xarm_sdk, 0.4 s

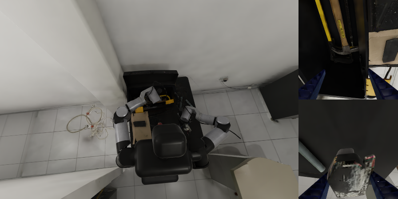R 221 -296 87, -15 -10 -98, 35 -94 4, 70. L 460 59 235, 17 13 -98, -98 9 -16, 85. Camera 49 56 1369, 35 -1 -94, -9 -100 -2
right.set_servo_cartesian([220.9, -295.6, 86.9, 177.8, 10.1, 20.1])
right.set_gripper_position(578)
left.set_servo_cartesian([460.5, 58.9, 235.1, -171.0, 7.9, -93.9])
left.set_gripper_position(697)

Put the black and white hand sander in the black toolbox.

right.set_servo_cartesian([235.8, -267.7, 124.8, 179.0, 7.3, 13.7])
right.set_gripper_position(240)
left.set_servo_cartesian([410.3, 63.5, 226.7, -172.2, 7.4, -94.6])
left.set_gripper_position(706)
